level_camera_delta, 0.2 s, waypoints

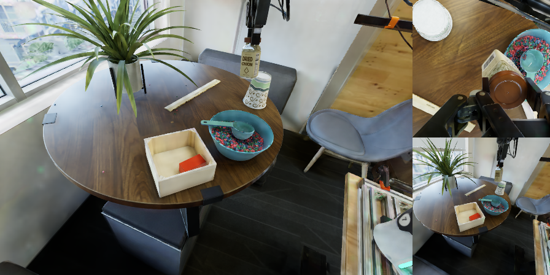R 143 157 569, 9 96 -25, 0 -25 -97, 45. Camera 401, 7 67 73, 99 -10 0

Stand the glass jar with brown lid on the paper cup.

R559499556517497507460
